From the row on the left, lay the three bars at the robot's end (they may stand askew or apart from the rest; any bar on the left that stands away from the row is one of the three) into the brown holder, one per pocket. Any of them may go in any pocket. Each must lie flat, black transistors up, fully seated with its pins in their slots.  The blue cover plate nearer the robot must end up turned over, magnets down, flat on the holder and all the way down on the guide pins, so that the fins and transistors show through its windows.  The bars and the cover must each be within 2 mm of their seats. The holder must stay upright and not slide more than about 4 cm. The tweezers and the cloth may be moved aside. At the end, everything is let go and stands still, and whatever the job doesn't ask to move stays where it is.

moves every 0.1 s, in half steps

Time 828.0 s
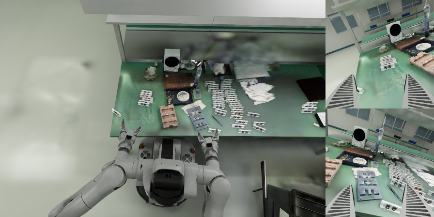C559 R584799389508537592595470504119e546761230 L455796400508535593593530480119e391734264

L485512512496504499486
L469524526490508497486
L454534531486508496494e512506479
L449536535487508498500e512518485
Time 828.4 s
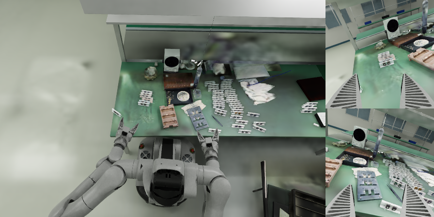C559 R584799389508537592595470504119e546761230 L449801405515542590593526472104e391733263

L446532538487508498500
L450532539486510496500
L450534539487510498500e490518527
L450534539487510498500e489520534
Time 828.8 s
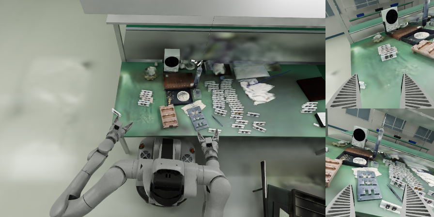C559 R584799389508537592595470504119e546761230 L440807411521550584591522464104e390735265

L449532541486510496500
L450532543487510498500
L451532541487510498500
L453532540486510496500
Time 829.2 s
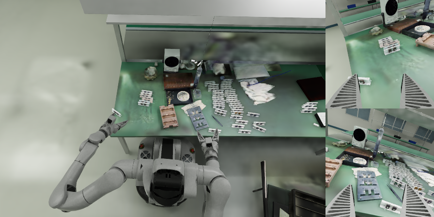C559 R584799389508537592595470504119e546761230 L429816420530558576588514455104e386736277

L450532543487510498500
L463520534491508499500
L467520533490508497500
L462526537488510496500
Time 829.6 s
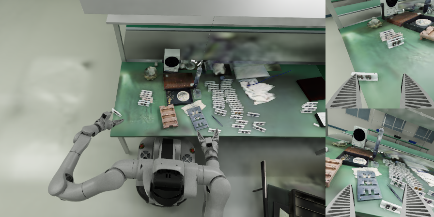C559 R584799389508537592595470504119e546761230 L421822426535565568585508448104e383733289

L468512530494508500500
L474506528496506499500
L477516525493506498500
L474512528494506500500
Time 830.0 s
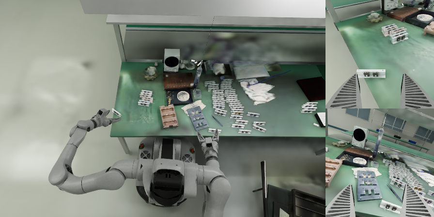C559 R584799389508537592595470504119e546761230 L415827430539568562583504444104e383731299

L485502522496504499500
L487500517497504499500
L488504515e503512520
L488502515497502499500e502516516
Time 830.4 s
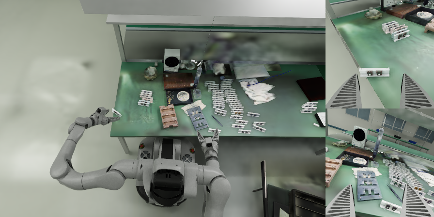C559 R584799389508537592595470504119e546761230 L412829433541570559581501442104e383731305

L488494519
L486496515500502500500
L491500510
L493500511498502501500e501516510
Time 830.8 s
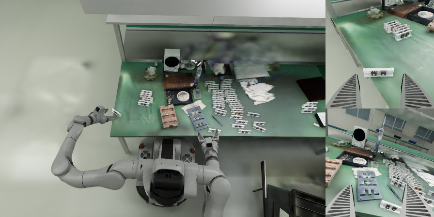C559 R584799389508537592595470504119e546761230 L410830434542571557581501441104e383731308

L494502508e501522510
L493490515501500497500
L496496506
L497496503
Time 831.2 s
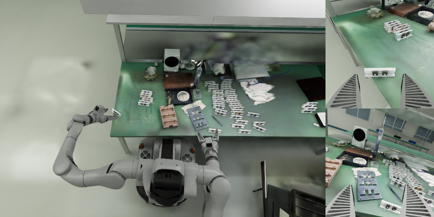C559 R584799389508537592595470504119e546761230 L409830435542571557580499441104e383734309

hold
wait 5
L512518517
L522534532498498501500
L517518543
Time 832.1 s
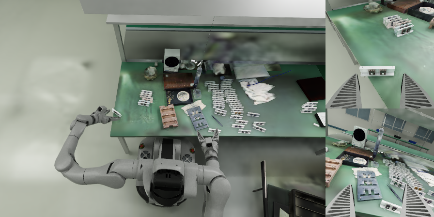C559 R584799389508537592595470504119e546761230 L412836437542572555580498441104e384735314

L514502544507498502500e505540515
L511502532e504548501
L519508519
L510504509499500498495
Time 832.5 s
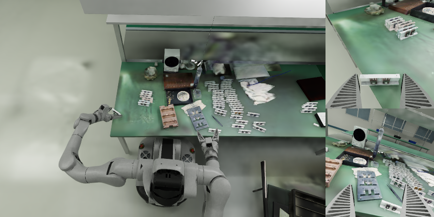C559 R584799389508537592595470504119e546761230 L415837443542570557581500441103e385740316

L499498504499500498495
L498502501500500500494
L499504498498500501494
L501502497498500501494
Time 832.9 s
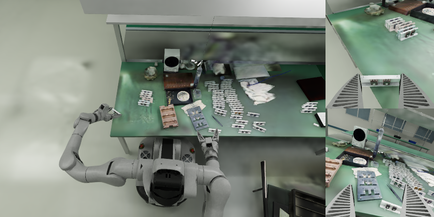C559 R584799389508537592595470504119e546761230 L414837443542571557581500441095e385741317

L500502500500500500494e501508496
L499502498500500500495e501510496
L501502497500498500495
L502474499498500501507
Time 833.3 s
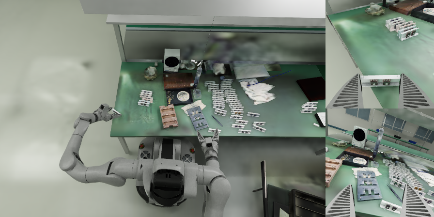C559 R584799389508537592595470504119e546761230 L414836443541571557581500441095e385741316

L506446498
L527454497491498505500
L549486489482496509500e502496516
L553488494482496510500e506508528
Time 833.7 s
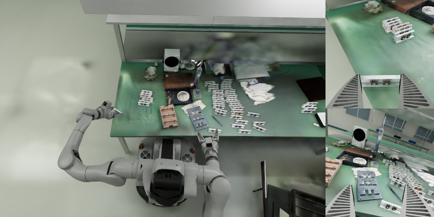C559 R584799389508537592595470504119e546761230 L420831441537577551582498443095e385737318

L550476510486496509500
L544478510488496508500
L534472518493496509500e509516537
L537478514494498506500e511522538
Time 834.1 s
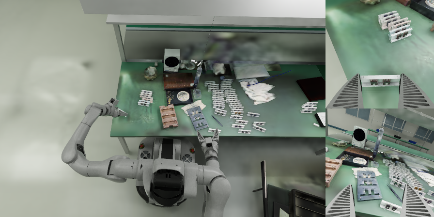C559 R584799389508537592595470504119e546761230 L428831440531585543584498445095e387738326

L541480513493498505500
L541480513492496507500
L548478515490496508500
L552478515489496506500
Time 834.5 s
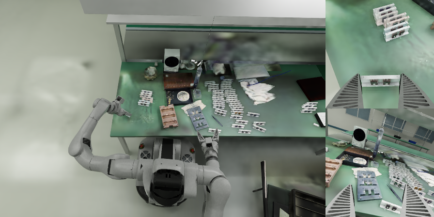C559 R584799389508537592595470504119e546761230 L437832439525591534585497448095e390741337

L551476518491496505500e517440572
L529468528494494508500
L519454542499494509500
L530464530496496508500
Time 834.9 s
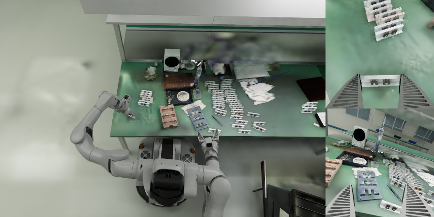C559 R584799389508537592595470504119e546761230 L445833438519595525587496451094e395731350

L533466528496498506500
L536468530496498506500
L540470528496498506500
L550474522493498509500
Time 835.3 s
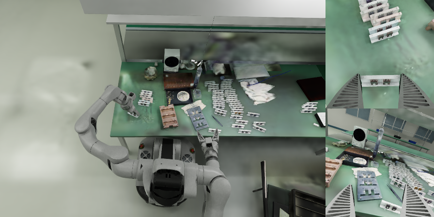C559 R584799389508537592595470504119e546761230 L451832438513598518588497453094e402724362

L561476521489496510500
L566476525487496511500
L566478525487498511500
L569484522486498509500
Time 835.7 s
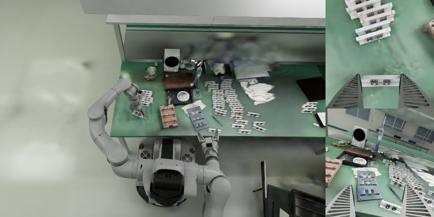C559 R584799389508537592595470504119e546761230 L461832438504600504591498458094e419717376

L566490519488498508500
L551488518494500506500
L536500513
L526514508498502501500
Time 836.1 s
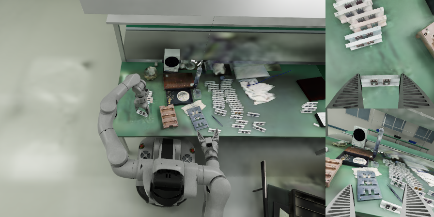C559 R584799389508537592595470504119e546761230 L468833440500600499591500459094e435712383

L518518502e540490511
L513508500e525488506
L517488513
L517498513
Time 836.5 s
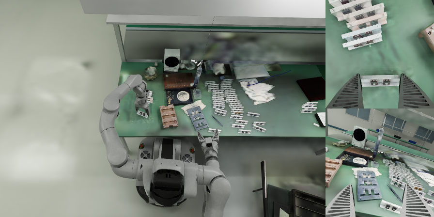C559 R584799389508537592595470504119e546761230 L469835440499600498591500459094e439711384

L517508513
L514510510
L515508505e532490506
L513506506e536484504
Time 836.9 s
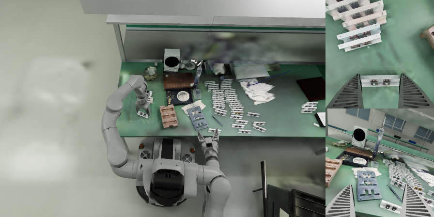C559 R584799389508537592595470504119e546761230 L469838440499600497591499459094e443711385

L518492521
L514494516504502499514
L509496507502502499511
L508496506500502500505
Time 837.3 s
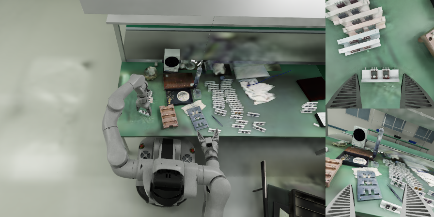C559 R584799389508537592595470504119e546761230 L470838442500600498591499459104e445710385

L508498504
L509498501
L506498500
L504498501506502498500
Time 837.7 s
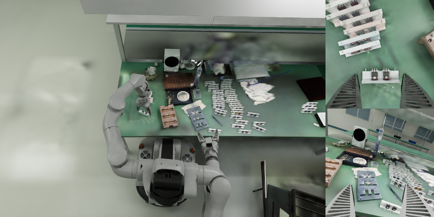C559 R584799389508537592595470504119e546761230 L471838442500600498591500458104e445710385

L504498501511502496500
L501496504513500493500
L501494504513498493500e449474482
L502494506518498490500e431474474
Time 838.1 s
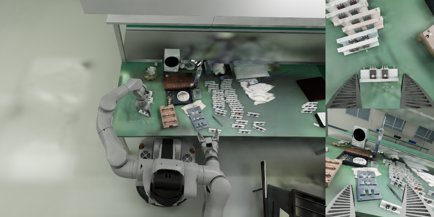C559 R584799389508537592595470504119e546761230 L471838441504600506591499458104e433708382

L505490513525500487500
L498496507526498489500
L497500503524498489500
L498500505513498493500
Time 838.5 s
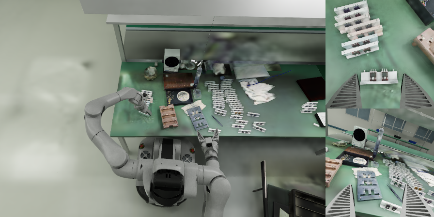C559 R584799389508537592595470504119e546761230 L471837442511597522591500458104e418707375

hold
hold
hold
hold
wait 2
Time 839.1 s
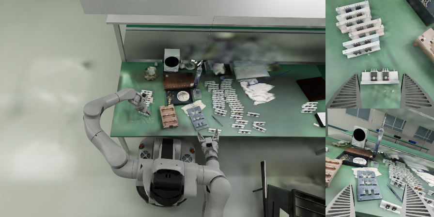C559 R584799389508537592595470504119e546761230 L471838443511597523591500459104e416707374

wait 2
L499502496
L495502493502498499500
L493504492
L492504490
L494504494498498501495
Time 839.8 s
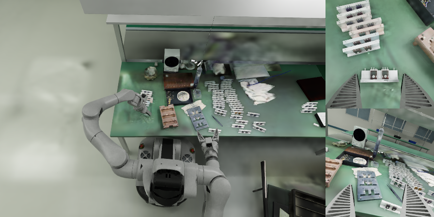C559 R584799389508537592595470504119e546761230 L471838442511596524591499460103e415707373

L495504498498498501495
L497502497500500500494
L498502494500500500494
L497502497501500502494
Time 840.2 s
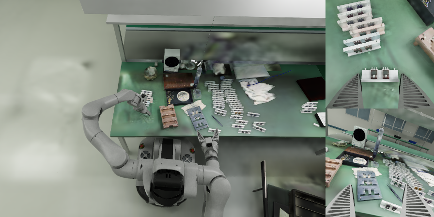C559 R584799389508537592595470504119e546761230 L470838442511596524592499460094e414707373

L497502499499500503494
L501502497498500501494
L499502496500500500494
L497500497500500500495
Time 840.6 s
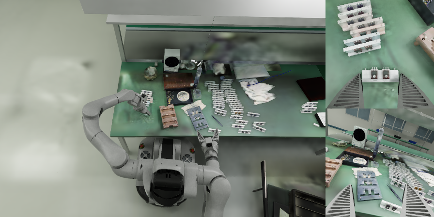C559 R584799389508537592595470504119e546761230 L470838442511596524592499460090e415707373

L497500499500500500495
L499464498500500500507
L499426498
L524408507506492498500
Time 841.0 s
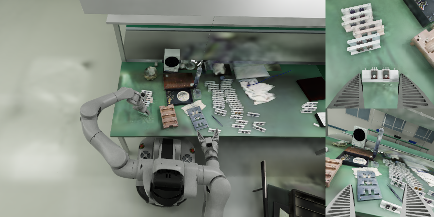C559 R584799389508537592595470504119e546761230 L471830440511597523592499462090e414704371

L547410513510484499500
L564446513511478496500
L573478514513476495500e515506512
L575494509513476495500
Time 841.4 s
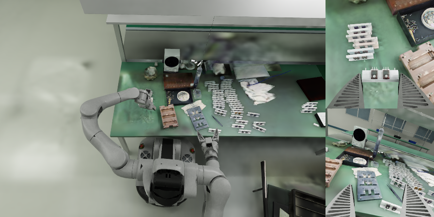C559 R584799389508537592595470504119e546761230 L481821443508594532597500475090e415701372

L575504501511478496500
L573504502511478494500
L572502500511478494500e551498529
L568502499509478497500e564486530
